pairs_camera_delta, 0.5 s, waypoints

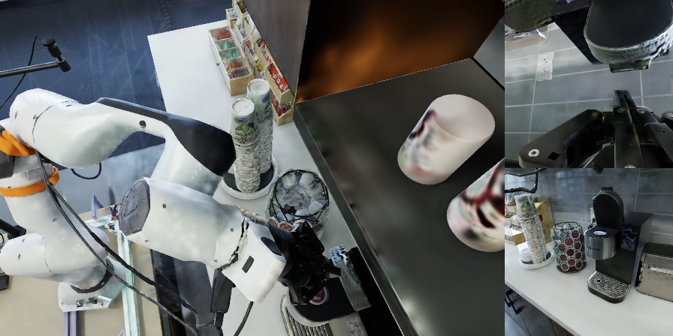R 132 173 531, 79 38 48, 10 -85 52, 2. Camera 1054, -1 -52 -86

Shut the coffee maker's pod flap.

position x=+69 y=-9 z=+28 rotation rx=-0.3 ry=+1.6 rz=-2.3 grip=-2
